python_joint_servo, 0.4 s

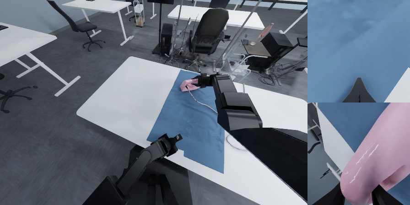R joints -39 16 -1 -46 -85 -39 55, 714 -275 81, 54 58 -62, -71 -8 -70, 34. L joints -17 -5 -39 101 -9 -24 -41, 283 -89 14, 31 -62 -72, -89 -45 0, 0. Torso joints 38. Base. Camera 217 26 590, 51 1 -86, 1 -100 -1
right.servo_j([-0.676, 0.285, -0.014, -0.802, -1.492, -0.686, 0.952])
right.gripper.move(0.034)
left.servo_j([-0.303, -0.083, -0.678, 1.764, -0.166, -0.414, -0.708])
left.gripper.move(0.000)
torso.move(0.038)
base.move(0.000, 0.000, 0.000)

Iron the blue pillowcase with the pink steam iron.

right.servo_j([-0.682, 0.277, -0.011, -0.777, -1.492, -0.626, 0.969])
right.gripper.move(0.000)
left.servo_j([-0.301, -0.083, -0.679, 1.761, -0.166, -0.417, -0.718])
